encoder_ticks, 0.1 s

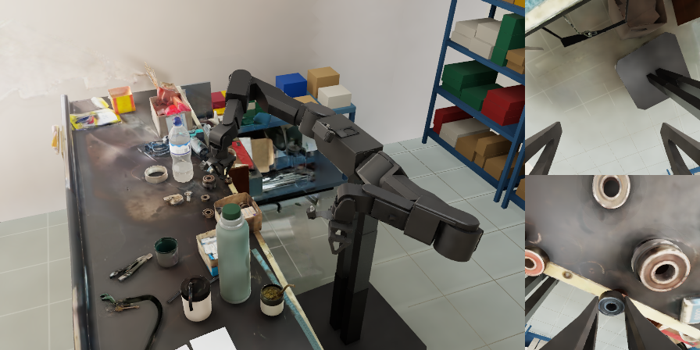R joints -108 58 114 -117 -102 -31 76, 484 -271 63, -1 0 -100, 42 -91 -1, 24. L joints 144 -84 -130 145 103 28 -87, 333 295 126, 11 -7 -99, -52 -85 0, 99. Torso joints 13. Base. Camera 1032 1237 1156, -36 -74 -56, -90 43 0
816,2707,3347,717,882,1697,2915,24,3690,1094,571,3698,3215,2369,1060,99,13,0,0,2048

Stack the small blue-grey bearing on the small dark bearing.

808,2737,3355,696,891,1702,2921,13,3690,1094,571,3698,3215,2369,1060,99,13,0,0,2048
